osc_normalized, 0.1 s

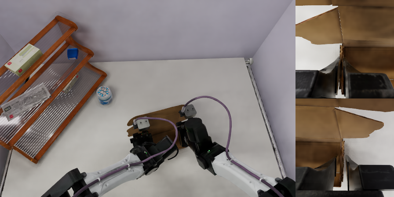R 346 -151 50, 71 21 -67, 28 -96 0, 21. L 309 20 44, 73 19 -66, 25 -97 -1, 8. Camera 58 13 918, 46 -3 -89, -4 -100 1

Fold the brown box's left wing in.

[-0.068, -0.022, 0.024, -0.002, 0.004, -0.004, 0.51, 0.000, 0.000, 0.000, 0.000, 0.000, 0.000, 1.00]
